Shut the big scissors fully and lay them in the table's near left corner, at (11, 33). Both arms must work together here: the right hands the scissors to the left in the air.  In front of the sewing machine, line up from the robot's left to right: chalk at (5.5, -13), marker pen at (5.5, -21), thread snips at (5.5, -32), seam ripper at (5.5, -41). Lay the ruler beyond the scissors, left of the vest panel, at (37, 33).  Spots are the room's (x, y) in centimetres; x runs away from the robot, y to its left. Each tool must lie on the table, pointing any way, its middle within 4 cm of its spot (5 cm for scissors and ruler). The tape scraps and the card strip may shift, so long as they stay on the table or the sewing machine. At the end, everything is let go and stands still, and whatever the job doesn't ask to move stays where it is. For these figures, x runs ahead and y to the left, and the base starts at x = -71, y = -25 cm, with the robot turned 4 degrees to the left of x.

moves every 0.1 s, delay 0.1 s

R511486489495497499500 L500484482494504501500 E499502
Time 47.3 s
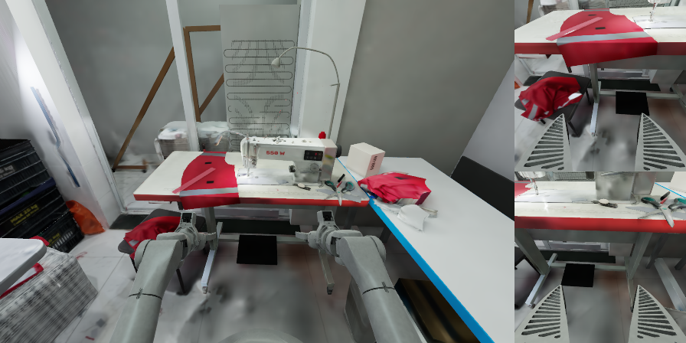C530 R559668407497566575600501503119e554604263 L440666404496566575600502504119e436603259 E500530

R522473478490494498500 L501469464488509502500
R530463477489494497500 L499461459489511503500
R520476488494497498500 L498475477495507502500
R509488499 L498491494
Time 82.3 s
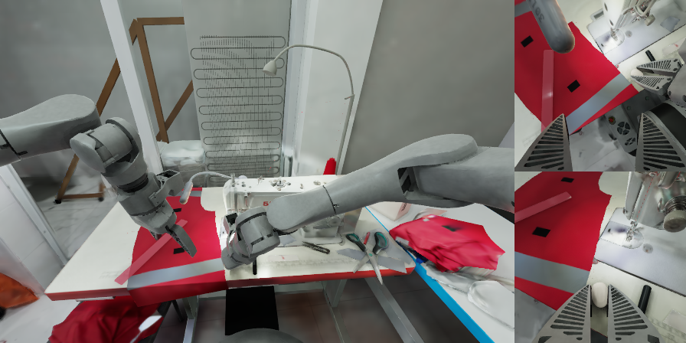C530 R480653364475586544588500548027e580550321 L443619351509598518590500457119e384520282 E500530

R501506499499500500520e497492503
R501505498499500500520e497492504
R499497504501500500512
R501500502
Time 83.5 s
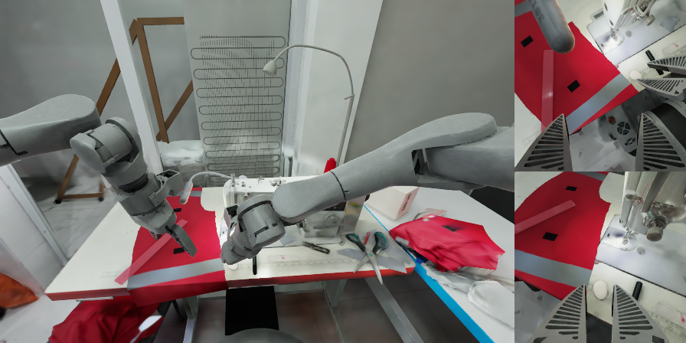C530 R482643361476587544588500548045e583542323 L443619351509598518590500457119e384520282 E500530

R499498500
hold
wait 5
R501499503e502499499
R507498511502498501500e510496497
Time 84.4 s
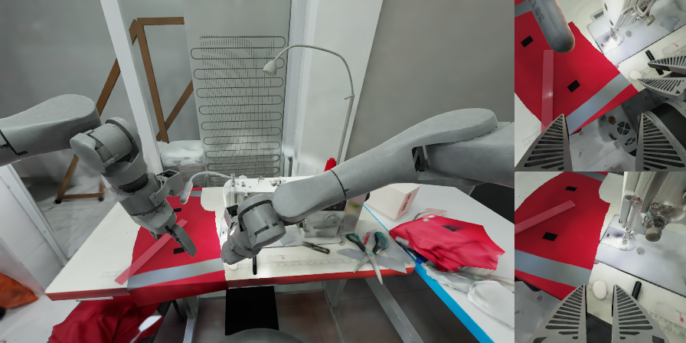C530 R482643361475587544587500549045e585540322 L443619351509598518590500457119e384520282 E500530

R515496522504495502500e521491494
R526494528505493502500e531487490
R536492530505492501500e538485485
R546493528505490500500e542484479
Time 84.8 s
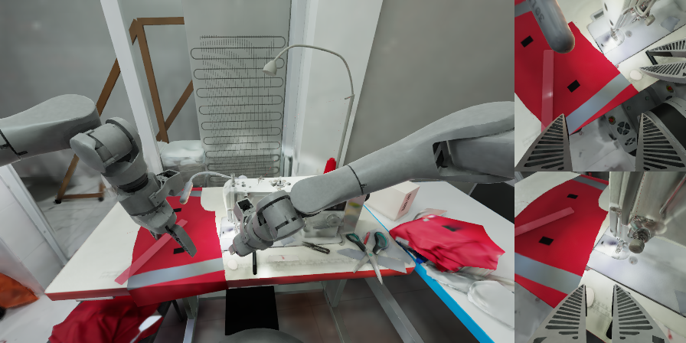C530 R489641370468583545582500558045e594536319 L443619351509598518590500457119e384520282 E500530

R555496521503490500500e545483474
R561498512501491499500e544484469
R564499503500491498500e541487465
R565502494497492497500e538490463
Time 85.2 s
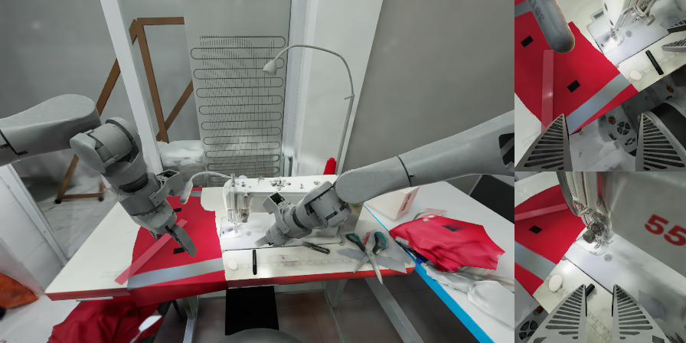C530 R512641375461582541571499570045e611531308 L443619351509598518590500457119e384520282 E500530

R562504486496494497500e532493463
R556505482495495498500e527496464
R546505481495496499500e521498469
R536504485496499499500e514500476
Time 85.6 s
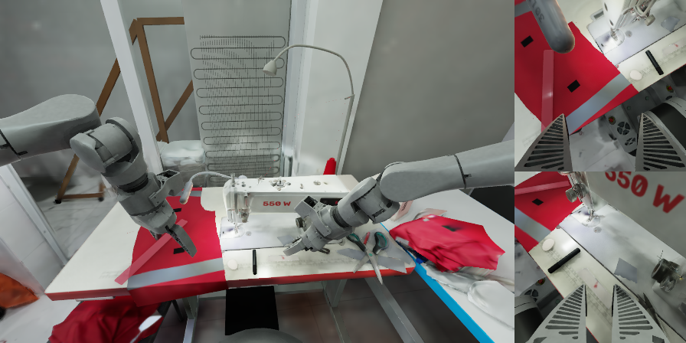C530 R534644367460586531564502577045e622529296 L443619351509598518590500457119e384520282 E500530

R521502491e508500486
R509501497e503500494
R502500500
R501499501
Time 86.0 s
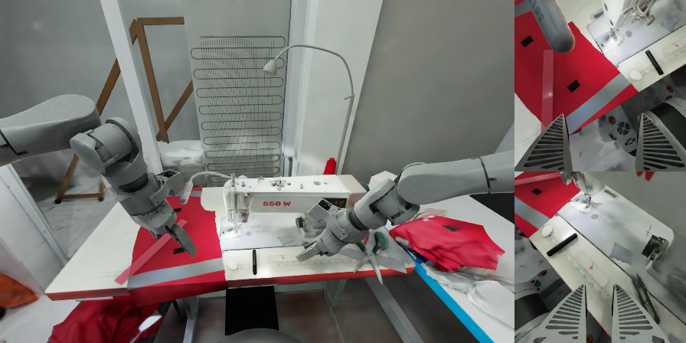C530 R539644365461587529564504576045e625529291 L443619351509598518590500457119e384520282 E500530

hold
hold
hold
R507501505e500497500
R524501514501499500500e502492496
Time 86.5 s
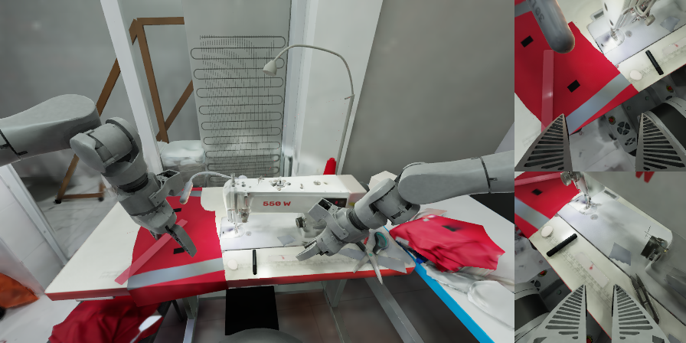C530 R540645365461587529564504577045e626528290 L443619351509598518590500457119e384520282 E500530

R545498525503499500500e505486491
R557493528504499500500e506483487
R556489525504499499500e506484487
R539489519504499499500e504489491
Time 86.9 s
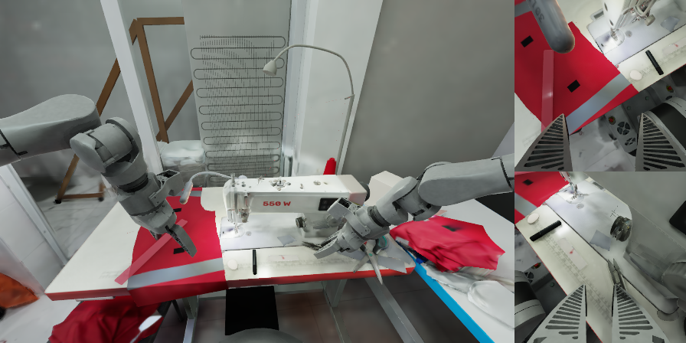C530 R560646371460587529562502579045e628524287 L443619351509598518590500457119e384520283 E500530

R517492511e502495496
R504495506
R501499503
R501500501
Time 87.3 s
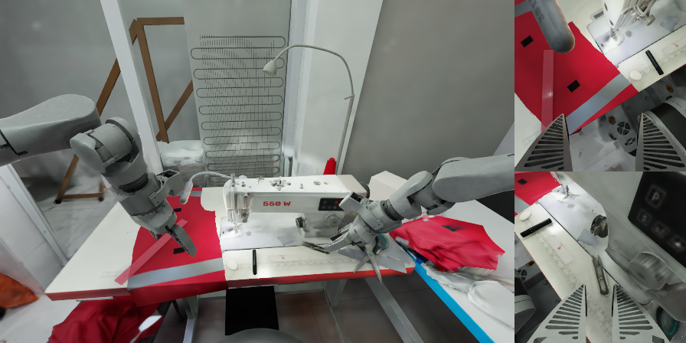C530 R564643374460586531561500579045e628521285 L443619351509598518590500457119e384520283 E500530

hold
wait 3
R498509504500501500491
R495519507500501500491
R493523504
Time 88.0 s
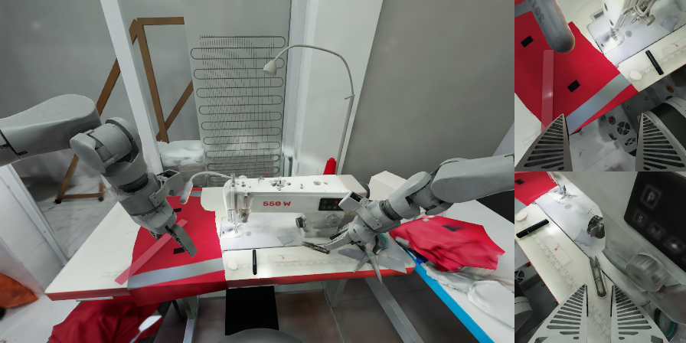C530 R563646377461586532562499578036e627522287 L443619351509598518590500457119e384520283 E500530

R494523501498501500500
R495518501
R495515500
R496511500
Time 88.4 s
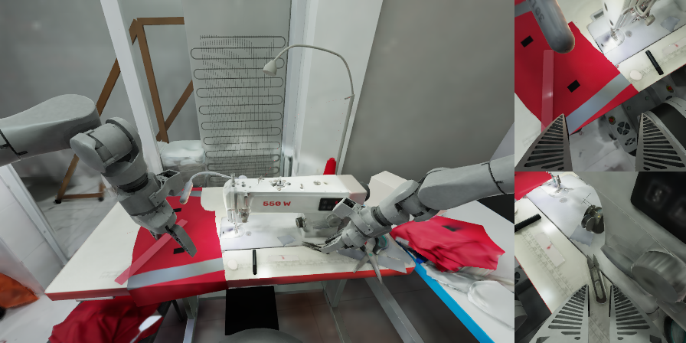C530 R562653378461587532563500578036e625525292 L443619351509598518590500457119e384520283 E500530

R497508500
R498505500
R498504500
R498502500500500500477
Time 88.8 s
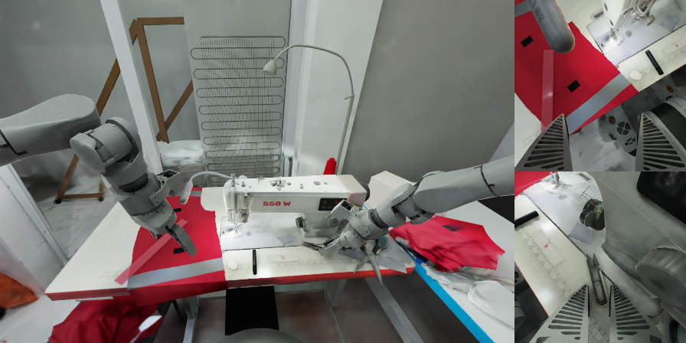C530 R561655378461587531563500578036e624526293 L443619351509598518590500457119e384520283 E500530

R498501500500500500477
R498501499500500501491
R498501499500500501495
R499501499500500500495
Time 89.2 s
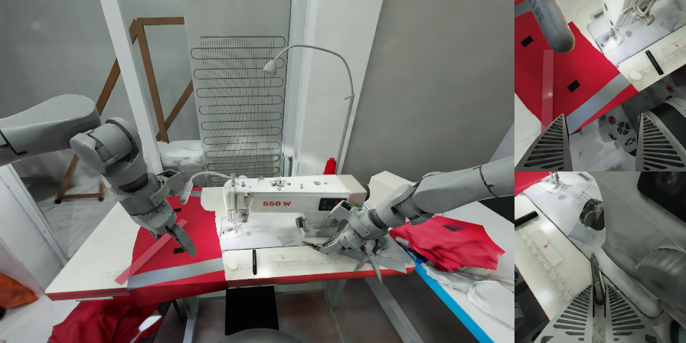C530 R561655378461586532563500578018e624526293 L443619351509598518590500457119e384520283 E500530

R500501499500500500495
R500496499500500500505
R500491499
R506475492
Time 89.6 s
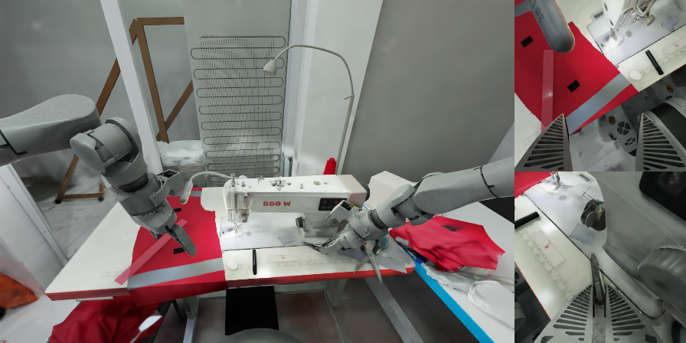C530 R561654378461586532563500578018e625525291 L443619351509598518590500457119e384520283 E500530

R513462485
R508469494
R501484505
R500496501
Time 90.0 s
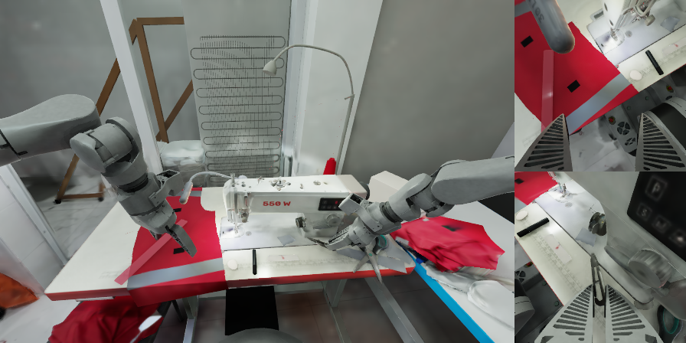C530 R564644374461586532563500578018e628522285 L443619351509598518590500457119e384520283 E500530

hold
hold
hold
hold
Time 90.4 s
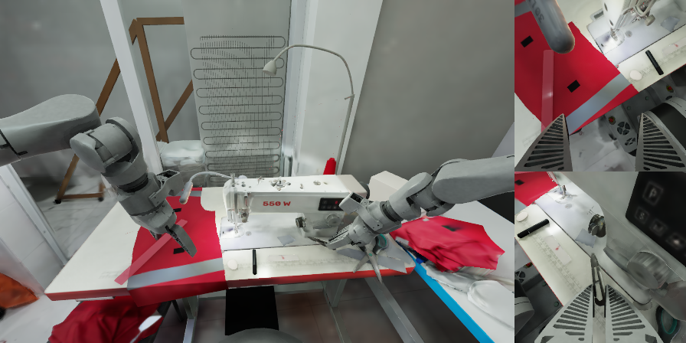C530 R564644374461586532563500578018e628522285 L443619351509598518590500457119e384520283 E500530

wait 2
R488500496500495500500
R476500491500489500500
R469500490500486500500
R468501489499486500500
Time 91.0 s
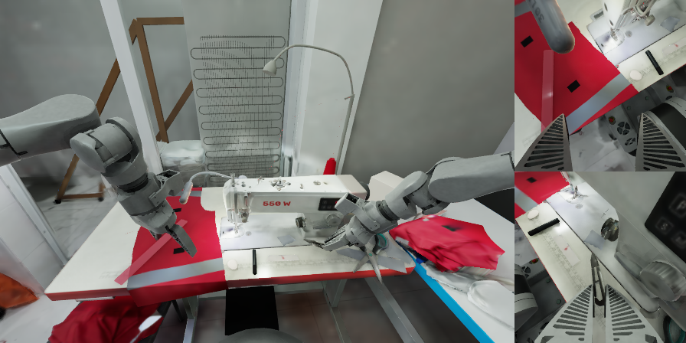C530 R557644371458587527553500585018e627521288 L443619351509598518590500457119e384520283 E500530

R468502489499486500500
R470502489500486500500e493503514
R471502489500486500500e492503513
R470504486499487500500
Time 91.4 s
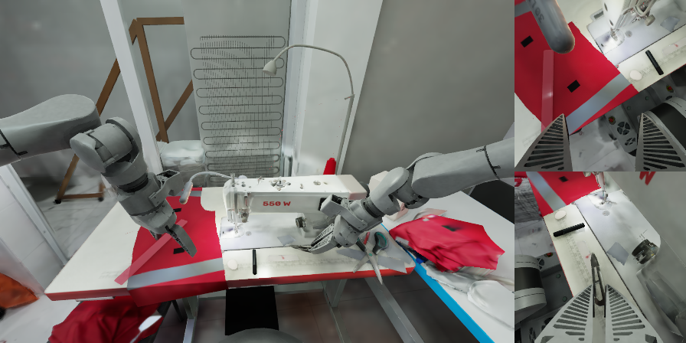C530 R545644367454587517534500594018e623520294 L443619351509598518590500457119e384520282 E500530

R470505488500487501500
R471506490500487501500
R479516492500490500500
R485525495500494500500
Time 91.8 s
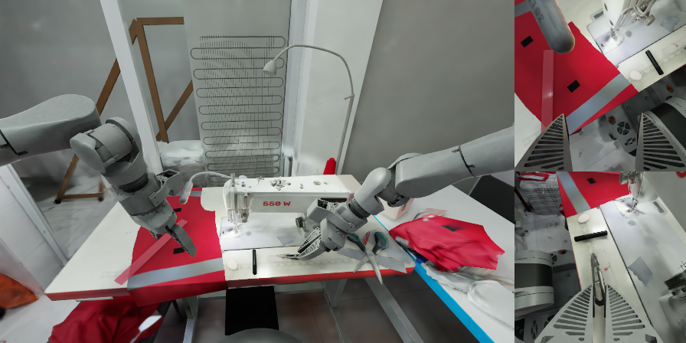C530 R535646363451587509518499598018e619521300 L443619351509598518590500457119e384520282 E500530

R493524496
R497518497
R498511500
R497506501
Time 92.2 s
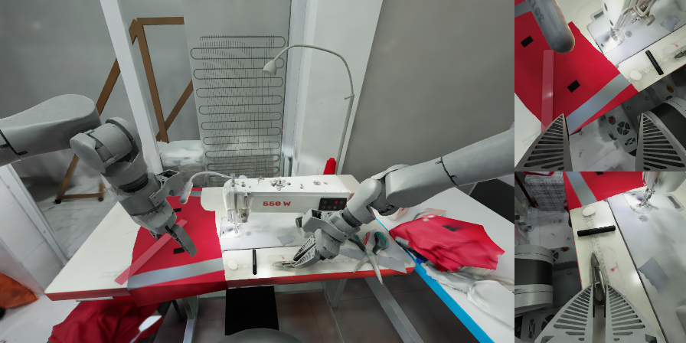C530 R534654362451587508516500599018e617525303 L443619351509598518590500457119e384520282 E500530

R498503501500500500519
R498501501500500500519
R498500501500500501512
hold
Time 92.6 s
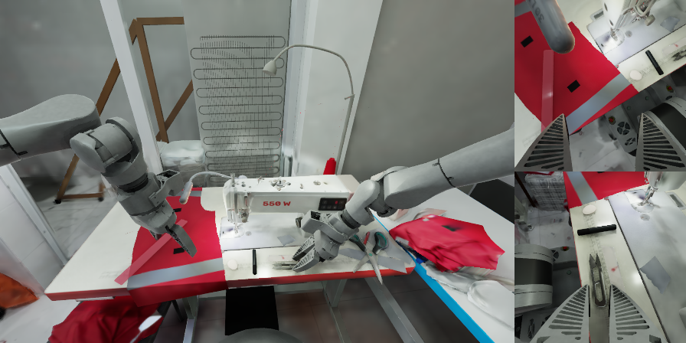C530 R533654362451587508516500599035e616525304 L443619351509598518590500457119e384520282 E500530

hold
hold
hold
R506477497
R512454494
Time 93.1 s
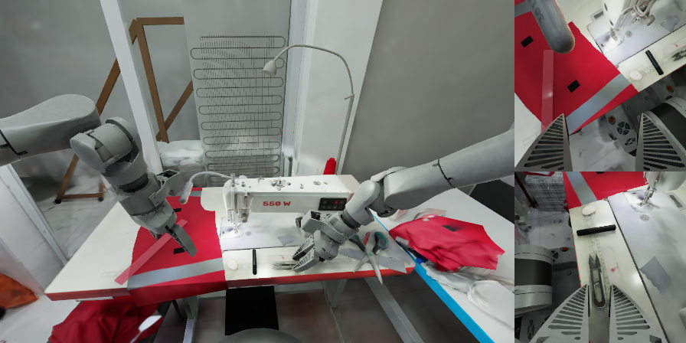C530 R534652360450587507515501599035e617524302 L443619351509598518590500457119e384520282 E500530

R509463501
R503484506
R502498500
R502499499
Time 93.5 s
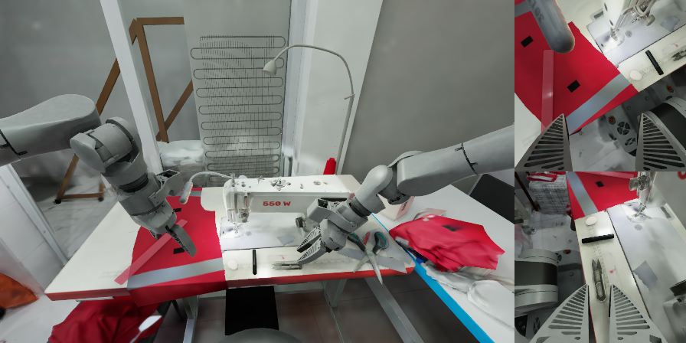C530 R536643361450586508516500599035e620519298 L443619351509598518590500457119e384520282 E500530

R502499499
R501500499
hold
hold
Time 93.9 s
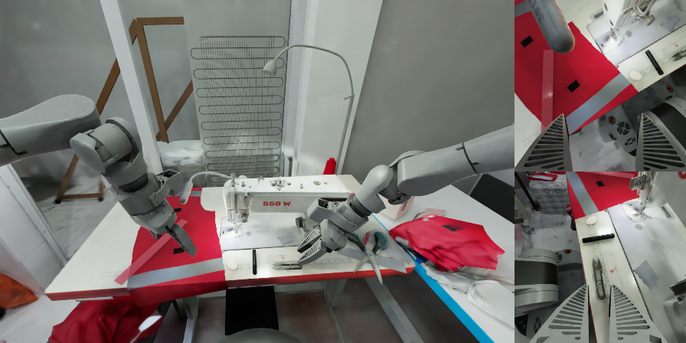C530 R536643360450586507516501599035e621519298 L443619351509598518590500457119e384520282 E500530

hold
R511500504499508500488
R522500507497515500488
R526499508497518500495
R525498509497519500500
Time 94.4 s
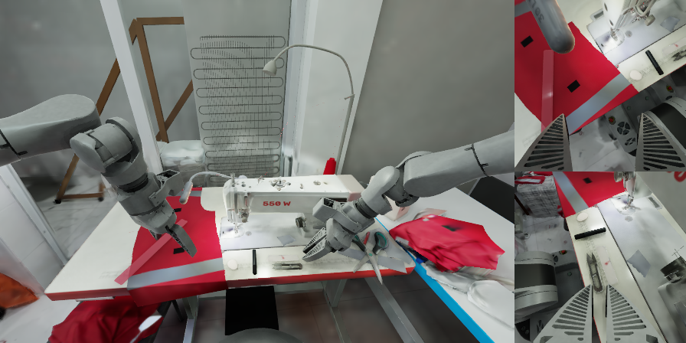C530 R543643363453587513532503595022e623519294 L443619351509598518590500457119e384520282 E500530

R525498508496519501500
R526499509497519501500
R527499509497519501500
R526499508497519501500
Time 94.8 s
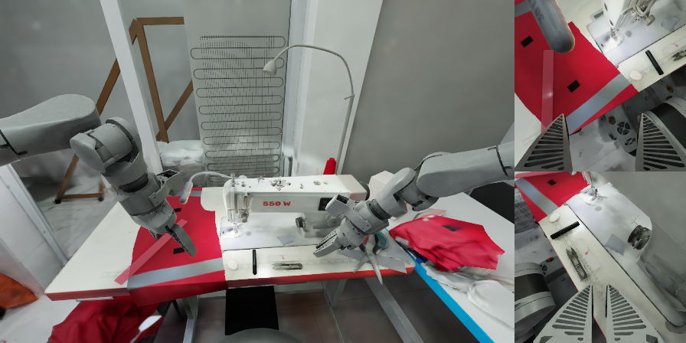C530 R553643366457588521557508582022e627521289 L443619351509598518590500457119e384520282 E500530

R526499509497519500500
R526499508496519500500
R526499508496518501500
R527498511497518501500
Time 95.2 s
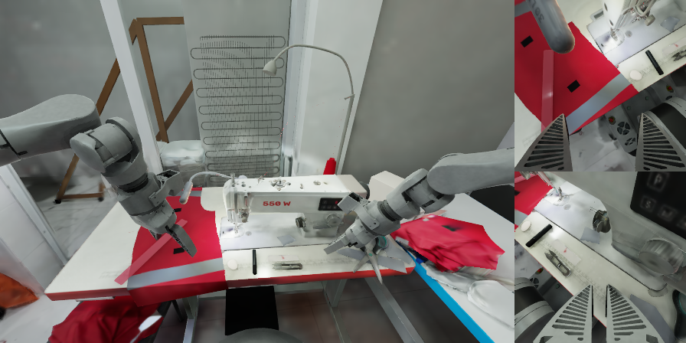C530 R564643369463589527576513563022e629522284 L443619351509598518590500457119e384520282 E500530

R527498511498519500500
R527498510498519500500
R526498510497519501500
R527498511497519501500
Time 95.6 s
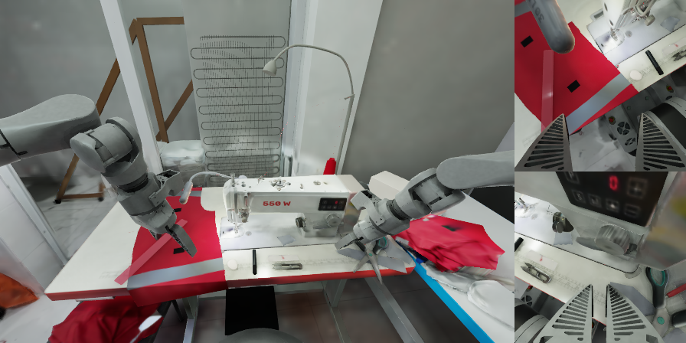C530 R574643372471590532591515539022e630524281 L443619351509598518590500457119e384520283 E500530

R528499510497519500500
R527500509497519500500e500495501
R527499509497518501500e499494502
R528496513498518500500
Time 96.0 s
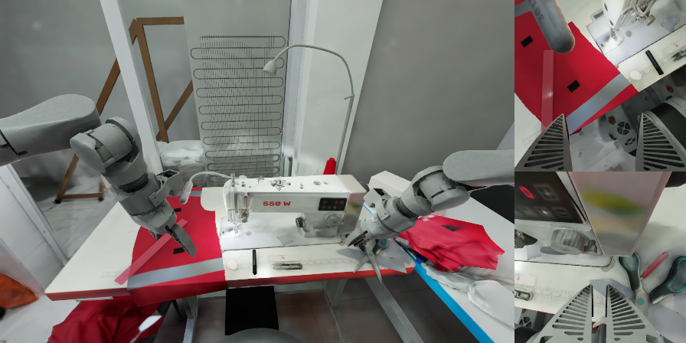C530 R585643375479592534598517513022e630523281 L443619351509598518590500457119e384520283 E500530

R528497513498519500500
R527498511497519500500
R527501510497519500500
R526502511497519500500
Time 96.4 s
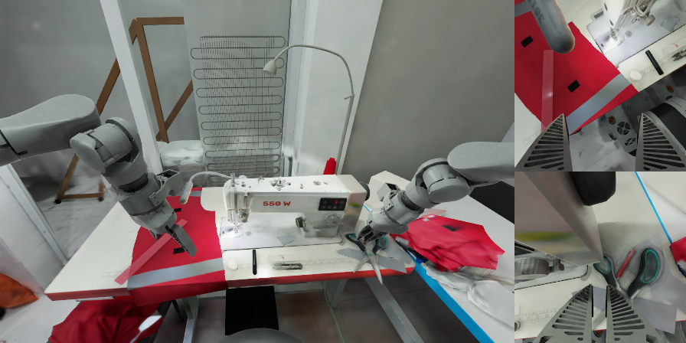C530 R595642380489593534597517485022e629523282 L443619351509598518590500457119e384520283 E500530

R516502507498511500500
R513501507498509500500
R514501508498512501500
R515502510498512500500
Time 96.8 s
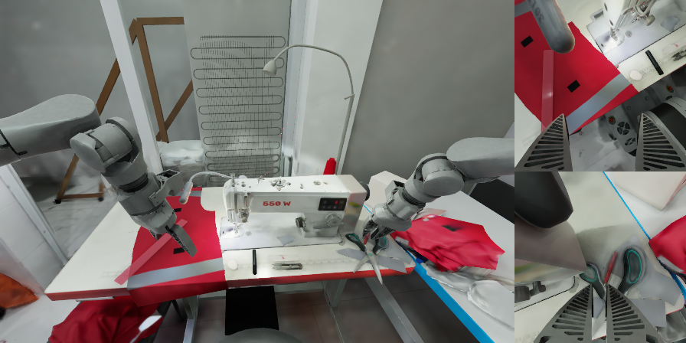C530 R601642383494594533593517468022e628522285 L443619351509598518590500457119e384520283 E500530

R509502505499507500500e497496508
R507502505499505500500
R506499509500506500500
R507498510500506499500
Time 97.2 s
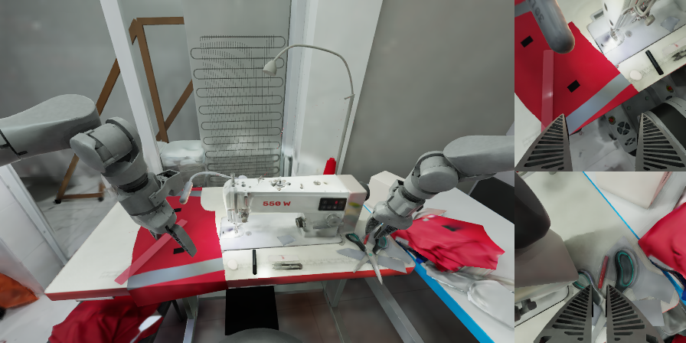C530 R604642386497595532590517459022e627521288 L443619351509598518590500457119e384520283 E500530

R506502505499505500500
R505501505499504500500
R504502504499504500500
R504501504499504500500
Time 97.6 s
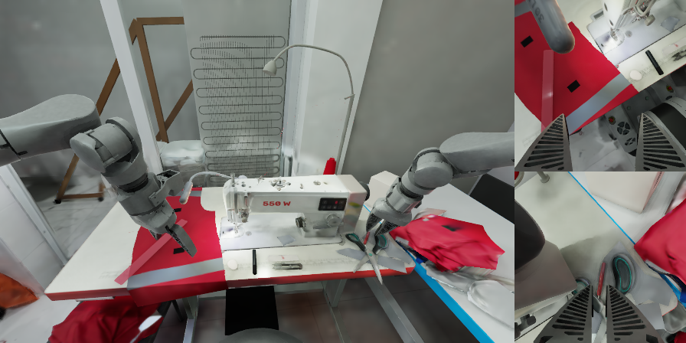C530 R606642387499595530587516453022e626521290 L443619351509598518590500457119e384520283 E500530

R505501504499505500500
R503501503500503500500
R502502501e501507498
R501502500e501507498
